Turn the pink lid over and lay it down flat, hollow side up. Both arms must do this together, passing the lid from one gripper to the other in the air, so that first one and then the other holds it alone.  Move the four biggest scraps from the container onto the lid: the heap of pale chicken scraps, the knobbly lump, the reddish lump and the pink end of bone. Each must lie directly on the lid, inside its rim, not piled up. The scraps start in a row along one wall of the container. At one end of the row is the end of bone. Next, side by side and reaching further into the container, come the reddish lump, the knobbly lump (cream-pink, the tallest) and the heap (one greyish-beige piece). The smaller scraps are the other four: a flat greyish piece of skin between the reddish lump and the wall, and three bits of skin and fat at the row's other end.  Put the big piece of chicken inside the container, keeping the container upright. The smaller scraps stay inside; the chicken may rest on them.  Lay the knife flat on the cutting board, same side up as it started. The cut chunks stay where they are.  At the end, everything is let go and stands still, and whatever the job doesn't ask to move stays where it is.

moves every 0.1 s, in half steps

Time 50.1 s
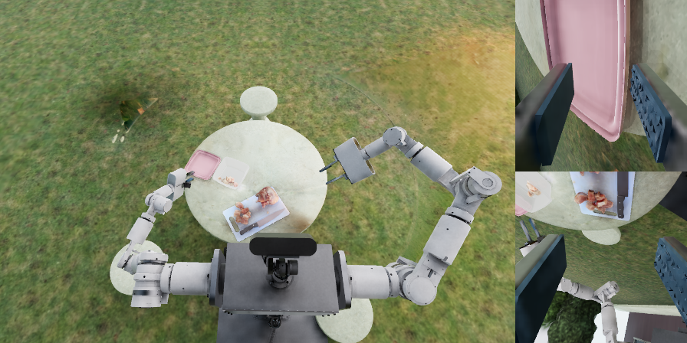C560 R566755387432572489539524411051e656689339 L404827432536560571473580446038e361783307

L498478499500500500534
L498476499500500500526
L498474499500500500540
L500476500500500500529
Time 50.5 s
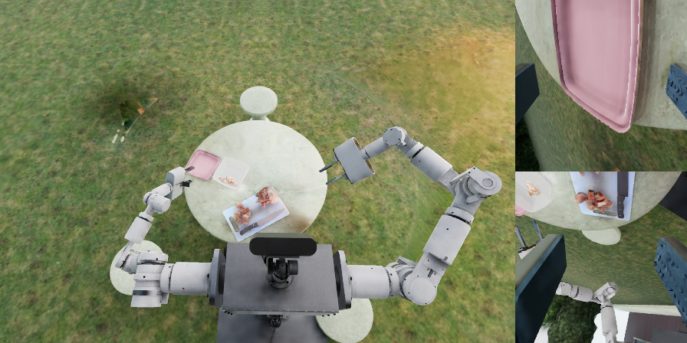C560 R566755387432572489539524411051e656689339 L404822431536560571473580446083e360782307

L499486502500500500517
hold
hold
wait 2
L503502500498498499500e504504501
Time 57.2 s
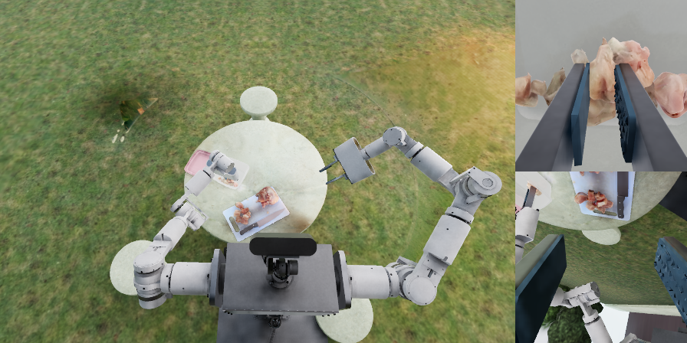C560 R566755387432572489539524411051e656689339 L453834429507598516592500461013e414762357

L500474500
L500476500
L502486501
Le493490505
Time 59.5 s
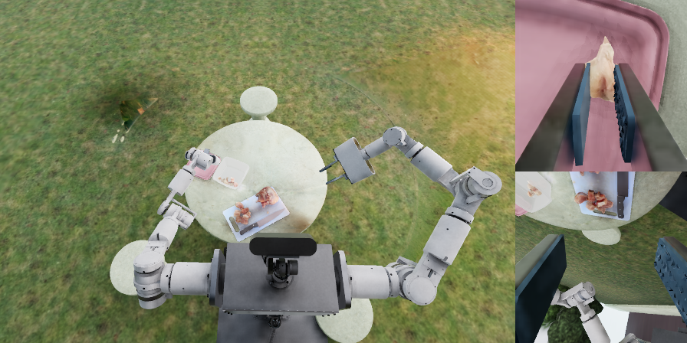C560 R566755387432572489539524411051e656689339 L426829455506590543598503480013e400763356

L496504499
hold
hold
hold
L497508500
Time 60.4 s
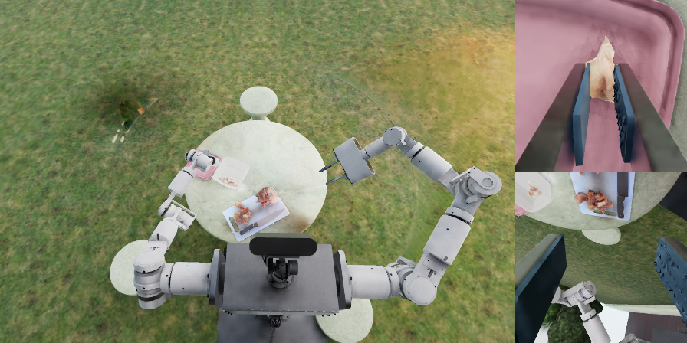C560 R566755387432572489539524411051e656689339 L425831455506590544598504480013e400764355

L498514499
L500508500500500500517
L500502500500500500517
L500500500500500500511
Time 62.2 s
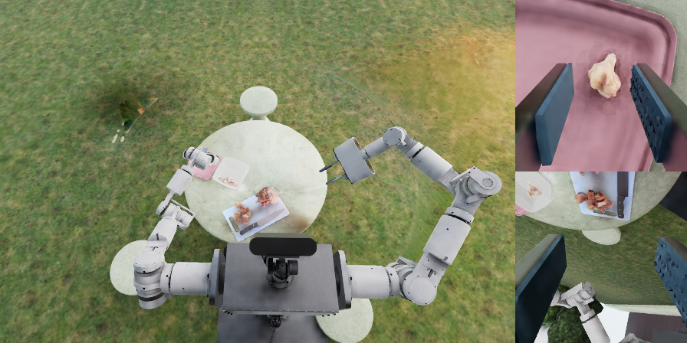C560 R566755387432572489539524411051e656689339 L424825454505590543598504481034e400762356

L582460455484494495500e536478519
L613438429477492497500e556466527
L593444441483496499500e548470520
L538476474494500501500e521486509
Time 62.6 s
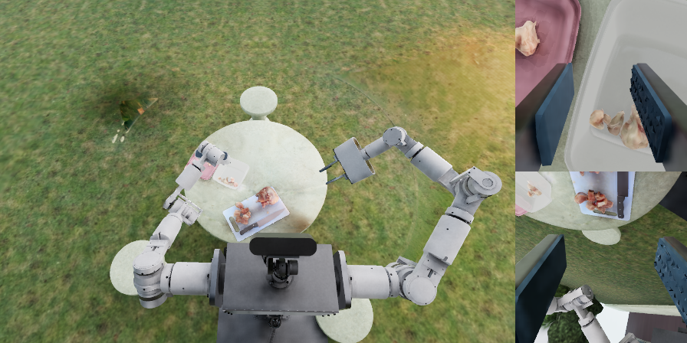C560 R566755387432572489539524411051e656689339 L443815443506594532599499485034e408757359

L505494497
L500500500
hold
hold
L533538475492496501500e525508497
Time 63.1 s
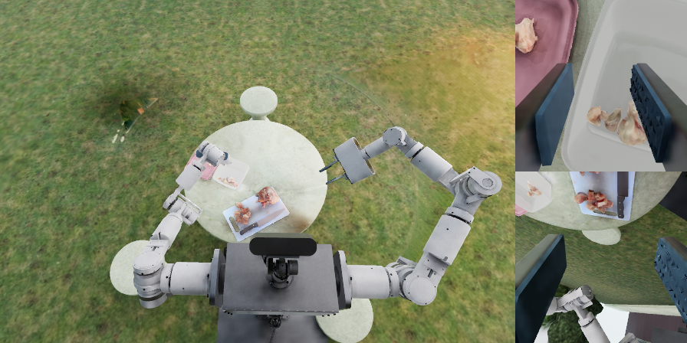C560 R566755387432572489539524411051e656689339 L443815443506595532599499485034e408757360

L596600425479490504500e567526490
L607602414479492504500e574530485
L555548454490498500500e537518489
L510508490
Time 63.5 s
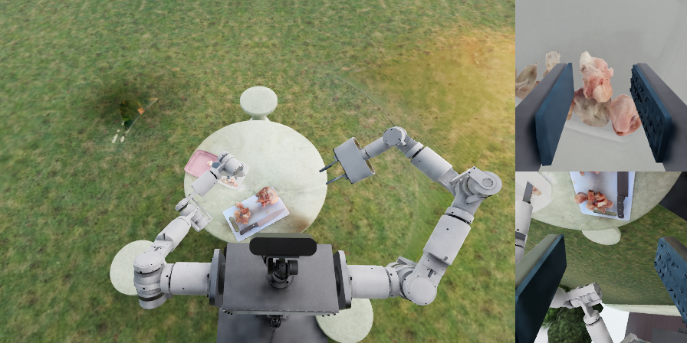C560 R566755387432572489539524411051e656689339 L459831430503598521600499491034e419762357

hold
hold
hold
L497508500498500496500
L496516499495500491500
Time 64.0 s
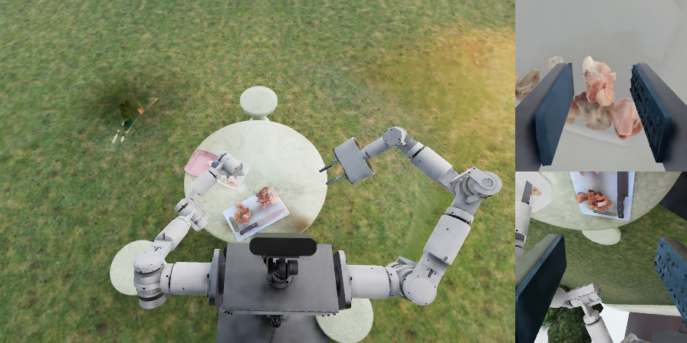C560 R566755387432572489539524411051e656689339 L459832430505598520600497491034e419762357

L498518499498500493500
L500516500
L498510499
L500510500
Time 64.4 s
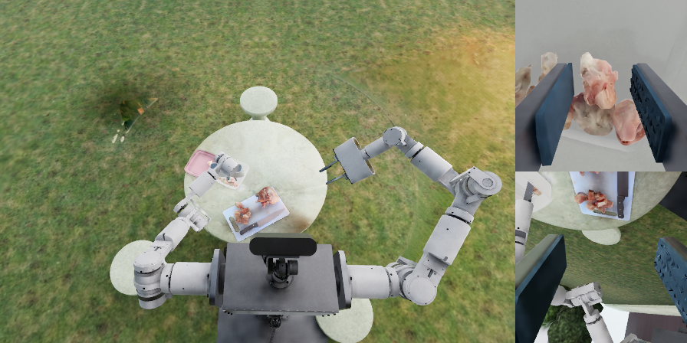C560 R566755387432572489539524411051e656689339 L459835430507598519599494491034e417763357

L500512500
L501512498
L501512498e495494503
L500506500e492492507
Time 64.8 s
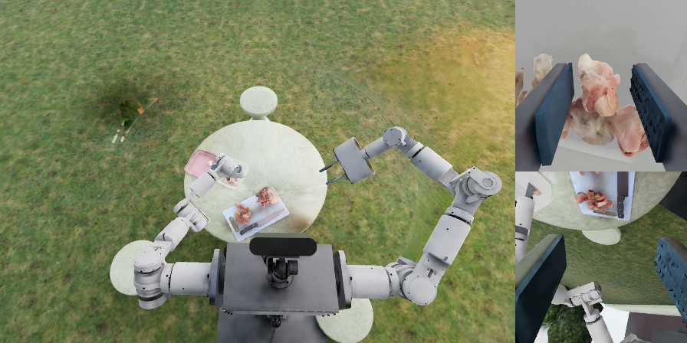C560 R566755387432572489539524411051e656689339 L459838430507598520599495491034e417763357

L497502500500500500466
L500500500498500499466
L500500500498500499477
L500500500500500500488
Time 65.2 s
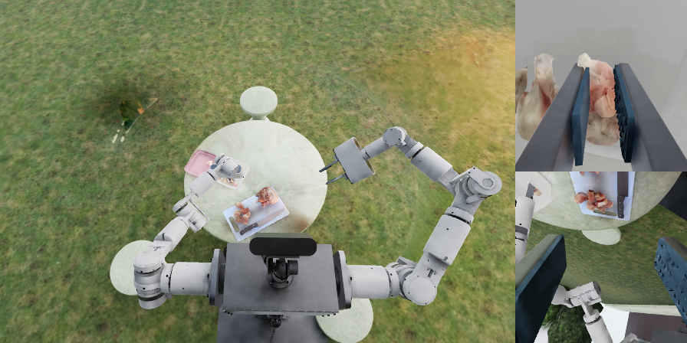C560 R566755387432572489539524411051e656689339 L458838430507598519599495491013e416763357

L500500500500500500488
L500500500500500500488
L500488500
L500478500
L500476500
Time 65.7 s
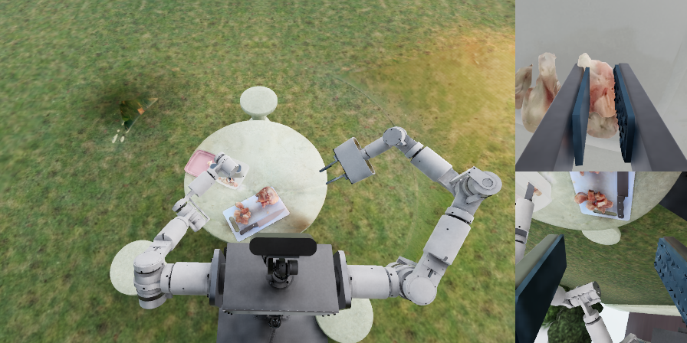C560 R566755387432572489539524411051e656689339 L458835430507598519599495491013e416762357

L500474500
L502484501
hold
hold
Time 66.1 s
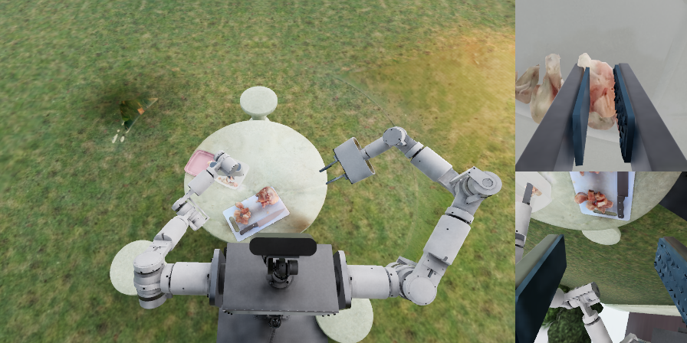C560 R566755387432572489539524411051e656689339 L458832430507598519599495491013e414761358

hold
L453454547512488497490e469490506
L359358631537468492490e414468511
L334332636542464493490e406462509
L408412564521482496490e451478504
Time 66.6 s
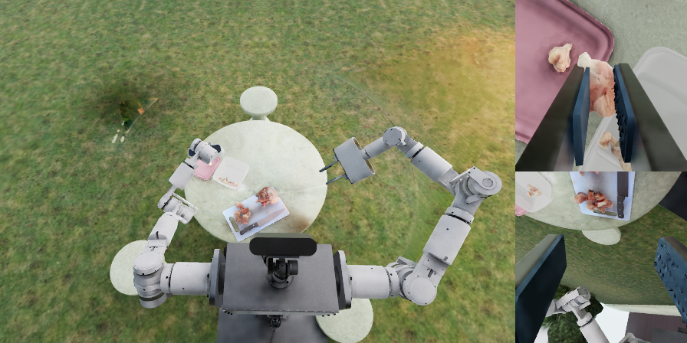C560 R566755387432572489539524411051e656689339 L434808451505591541599490508013e402756360

L480482512
hold
hold
hold
L494512508501498498490e498504499
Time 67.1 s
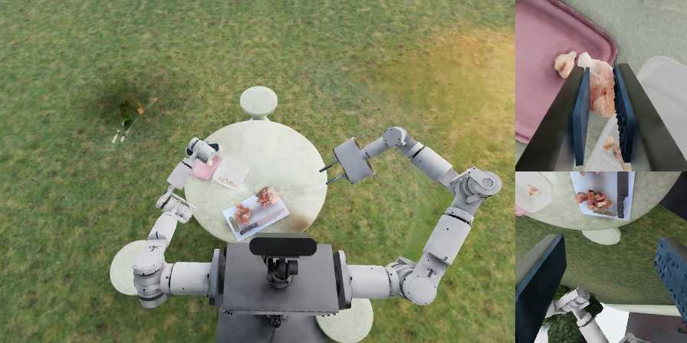C560 R566755387432572489539524411051e656689339 L433807452506591542599489509012e401756359

L473538524507494498490e492518491
L446568542512490497490e483534479
L428586545516488500490e478542473
L423586538517488501490e478542470
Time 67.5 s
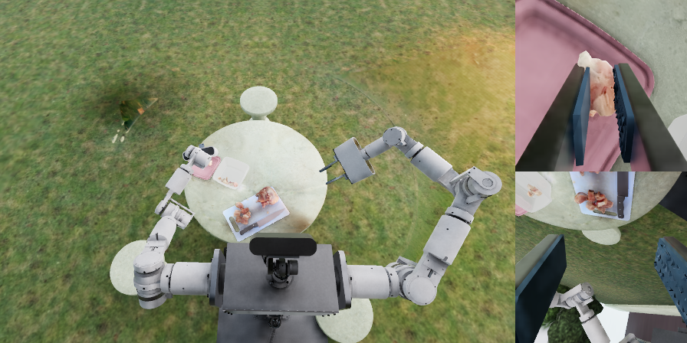C560 R566755387432572489539524411051e656689339 L423821460505586551598486514012e398763355

L430576526513492503490e481536472
L455548515509496502490e488522483
L481518505e493510492
L497502500
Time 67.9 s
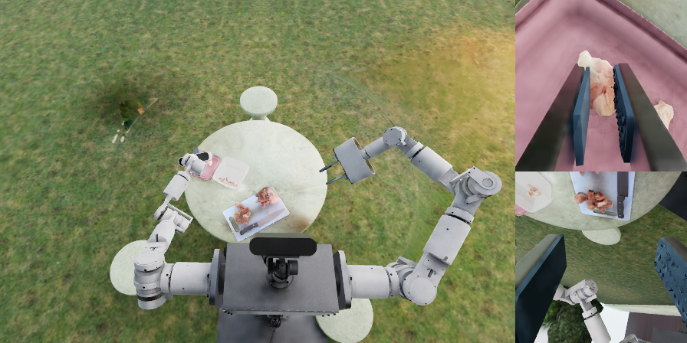C560 R566755387432572489539524411051e656689339 L414831462502584555598487517012e395767352

hold
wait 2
L498508503
L493516505502500501490
L496514505
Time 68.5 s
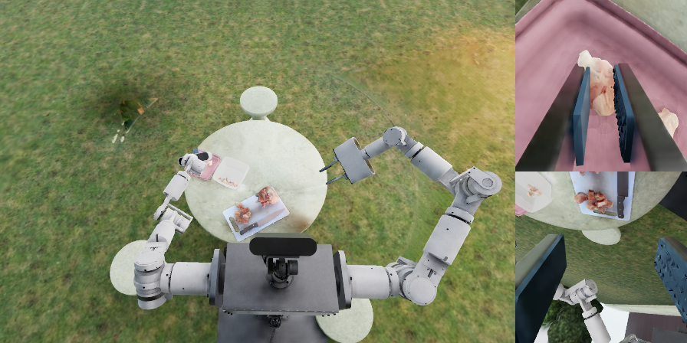C560 R566755387432572489539524411051e656689339 L413832463501583556598487517012e395767352

L496516505503498500490
L498516503
L498514499
L500506500500500500516
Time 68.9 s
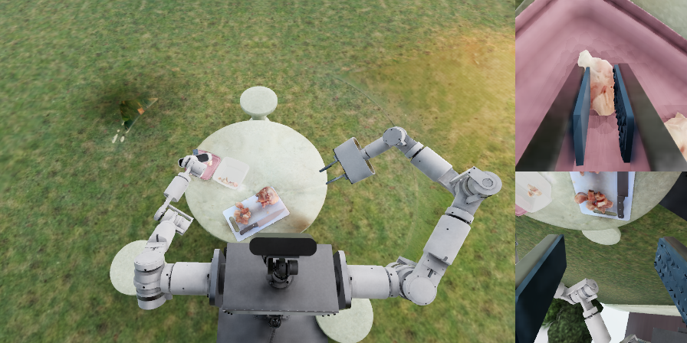C560 R566755387432572489539524411051e656689339 L412835464501582557598487518015e396768351

L500502500500500500516
L500500500500500500510
hold
hold
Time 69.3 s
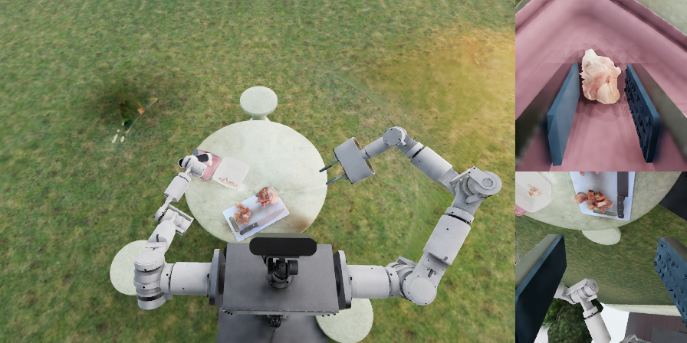C560 R566755387432572489539524411051e656689339 L412835464501582557598487518027e396768351

hold
L500490500
L500480500
L500476500
L500478500
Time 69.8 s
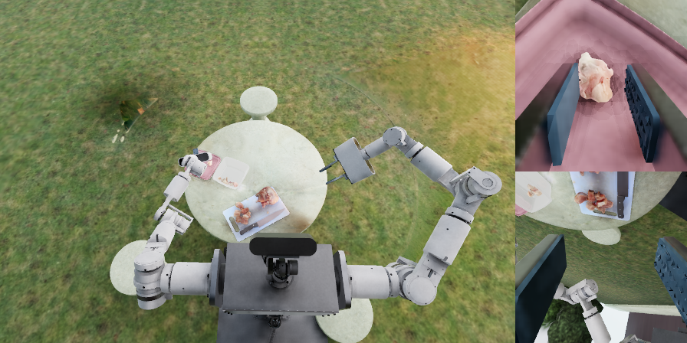C560 R566755387432572489539524411051e656689339 L413832463501582557598487517027e395768351

L500476500
L500472500
L500484500
hold
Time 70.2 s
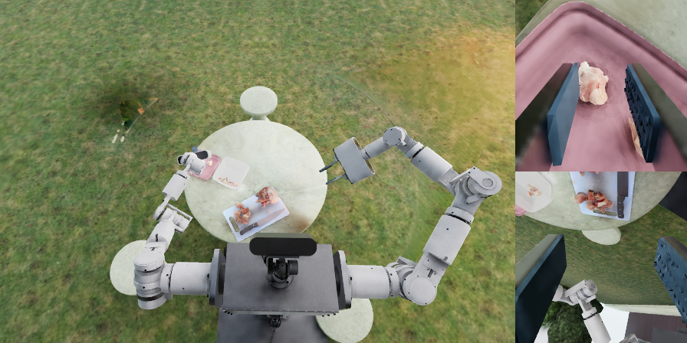C560 R566755387432572489539524411051e656689339 L413828464501582557598487517027e395767352

hold
hold
L509498495497502500500e503498502
L536494480492508501500e511492509
L568486463483514502500e523484516
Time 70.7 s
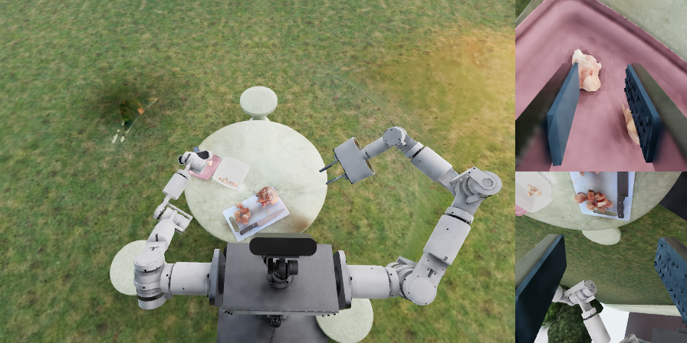C560 R566755387432572489539524411051e656689339 L417827460502585552598489515027e396766353

L594476447476520504500e535476523
L601466435475526506500e540472524
L594464427475526508500e537474522
L582464427477526510500e536474519
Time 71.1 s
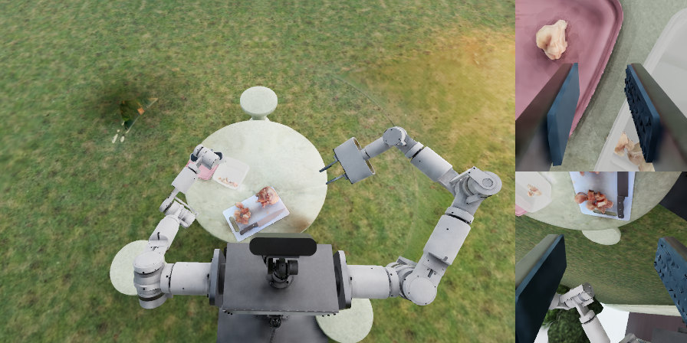C560 R566755387432572489539524411051e656689339 L437821446505594535600496498027e403760358

L559468439484522507500e527480514
L536478462489514504500e517488508
L511492486496504502500e507494503
hold
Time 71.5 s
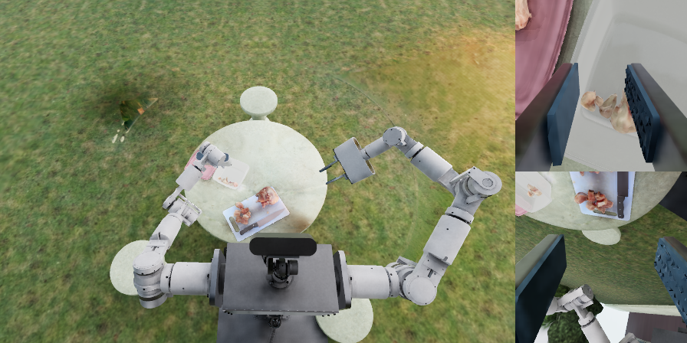C560 R566755387432572489539524411051e656689339 L444816439505596528599498490027e407758359

hold
hold
hold
L513530487496506502500e510508498
L537586460488516506500e526524490
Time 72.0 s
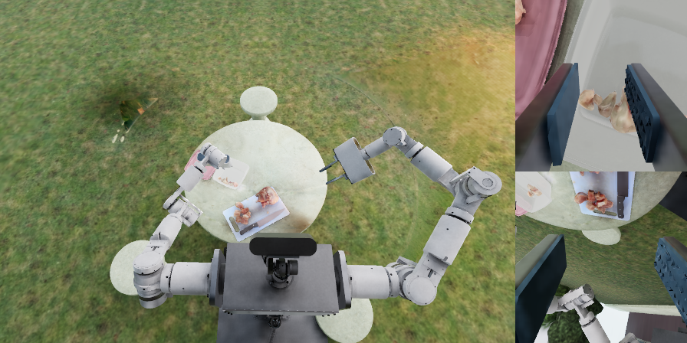C560 R566755387432572489539524411051e656689339 L445821437504596526599499486027e408759359

L539594452485516506500e530528488
L521548473493508502500e516514493
L505510494
hold
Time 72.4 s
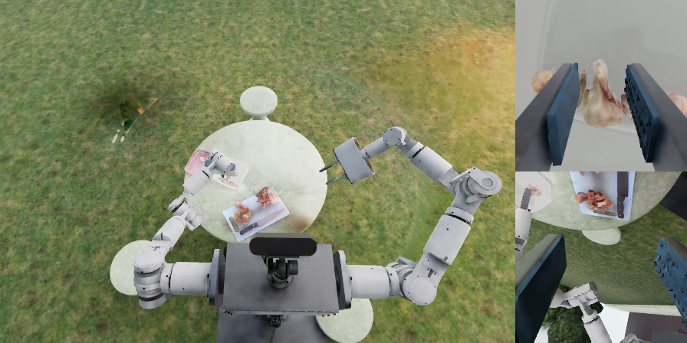C560 R566755387432572489539524411051e656689339 L451831431505598521598499480027e412762357

hold
hold
L497506500497500500500
L494514498
L497518498
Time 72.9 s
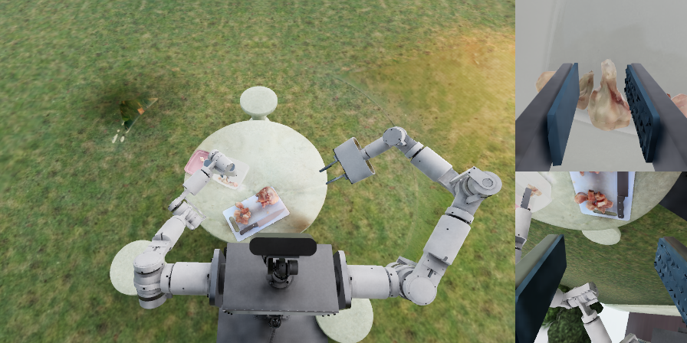C560 R566755387432572489539524411051e656689339 L449832432504598520598500481027e412762358

L498518499
L500510500
L500510500
L500512500
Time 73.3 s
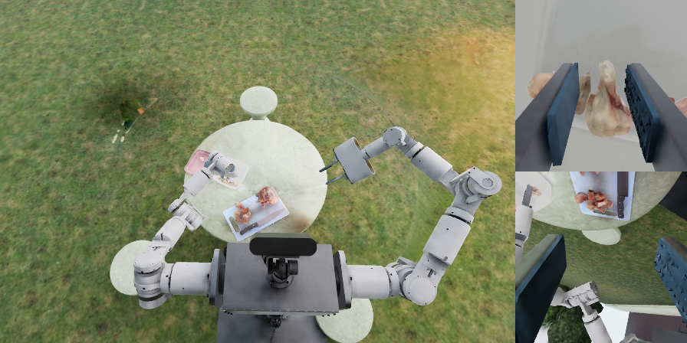C560 R566755387432572489539524411051e656689339 L449835432505598520598499481027e412763357

L500512500
L500510500
L500506500
L500502500499502502473
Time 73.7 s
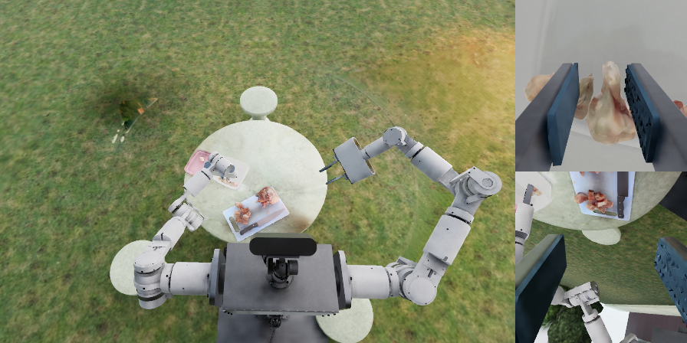C560 R566755387432572489539524411051e656689339 L448837432504598520598500481022e412763357

L500500500499502502473
L500500500500500500483
L501502498500500500494
L501500498500500500494
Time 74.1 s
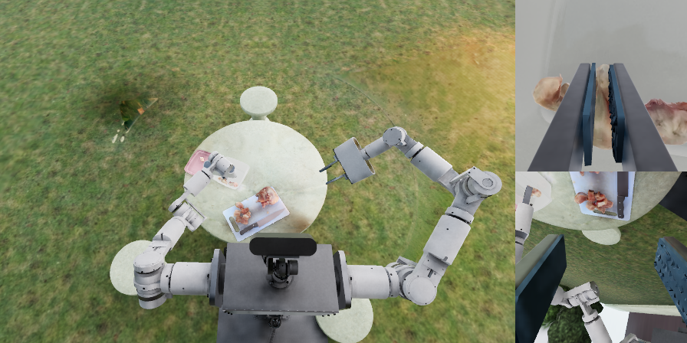C560 R566755387432572489539524411051e656689339 L448837432503598520598501480007e412762357

L500500500498500499494
L500490500
L501478498
L500474500
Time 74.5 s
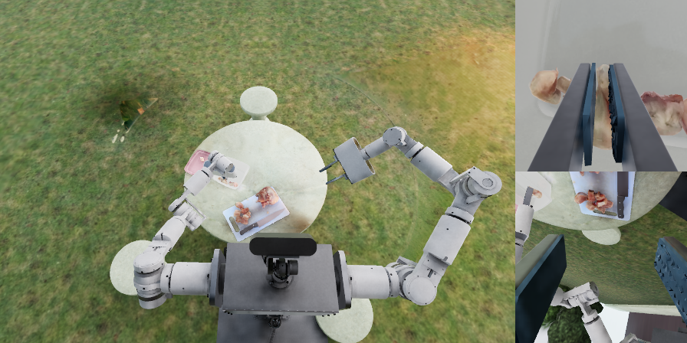C560 R566755387432572489539524411051e656689339 L449835431504598518598500480007e412762358

L499476502
L499486502
L500496500
hold
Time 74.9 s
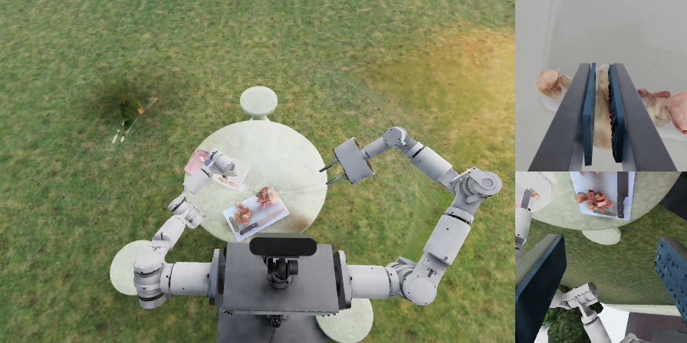C560 R566755387432572489539524411051e656689339 L449832431504598519598500480007e412760358

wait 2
L483462515503496500494e488490506
L454394535510490498494e468466515
L449380538511488496494e463460517
L474440520506494499494e483476509
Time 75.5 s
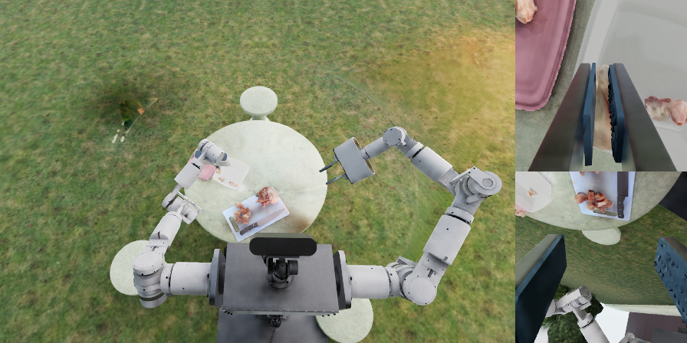C560 R566755387432572489539524411051e656689339 L441814438504597525599499486007e407755360

L495488503
hold
hold
hold
L486508512501496498494e493504497
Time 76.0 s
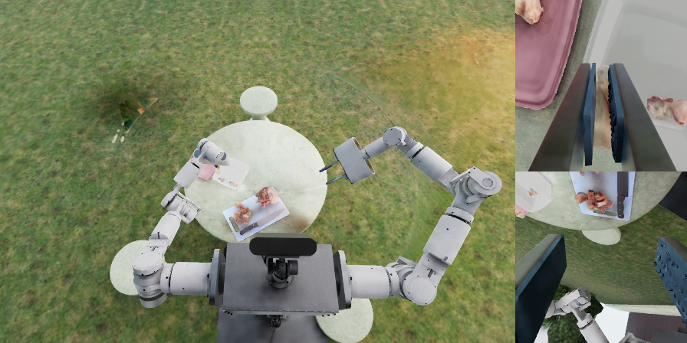C560 R566755387432572489539524411051e656689339 L441814438504597525599499487007e405755360

L449530538511488496494e475518490
L405550565519480495494e455532477
L366560575524474499494e446536472
L348558568524474502494e444536468
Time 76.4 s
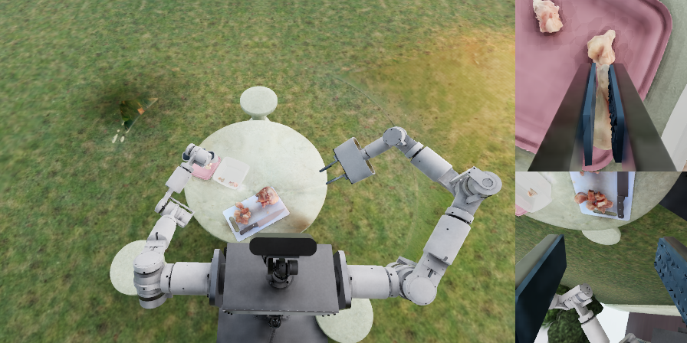C560 R566755387432572489539524411051e656689339 L420824451502592539600497502007e397761356

L365544551522480502494e453530470
L406528527515488504494e466520478
L463510508506496502494e486508492
L492502501
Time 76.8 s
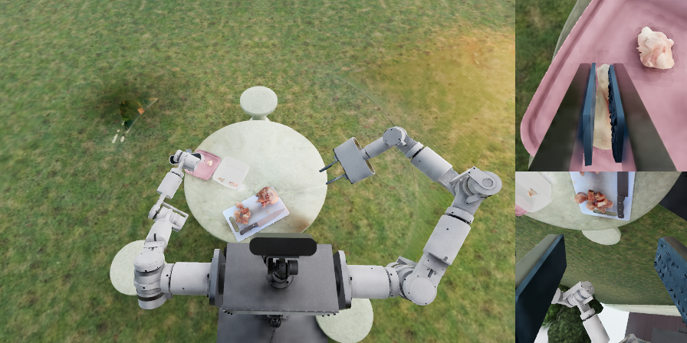C560 R566755387432572489539524411051e656689339 L402829457496588547600499510007e391765352

hold
hold
hold
L504508495497500500494
L506516492494502501494
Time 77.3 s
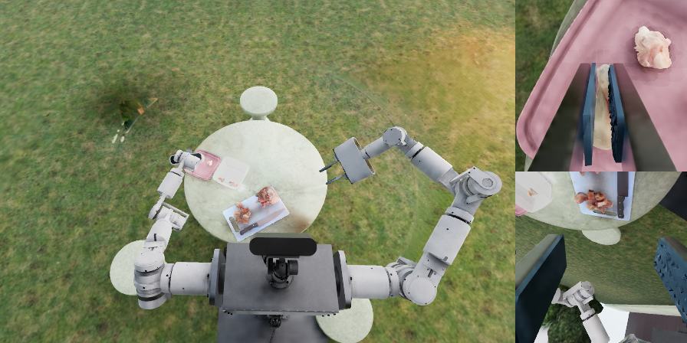C560 R566755387432572489539524411051e656689339 L402829457497588547600499510007e391765352

L506518492
L505516494497500500494
L502516497
L501514498
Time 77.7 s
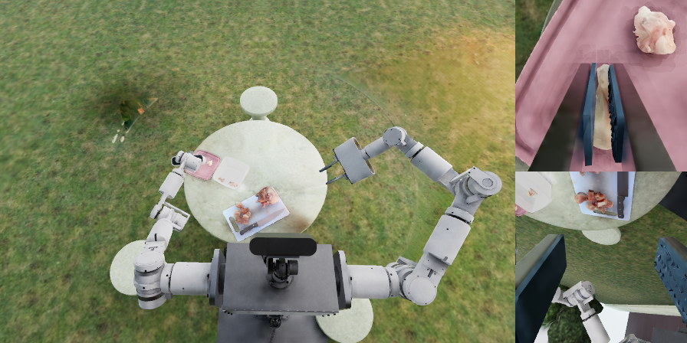C560 R566755387432572489539524411051e656689339 L404833455497590544600499509007e393765353

L500506500498500499516
L500502500498500499516
L500502500500500500510
hold
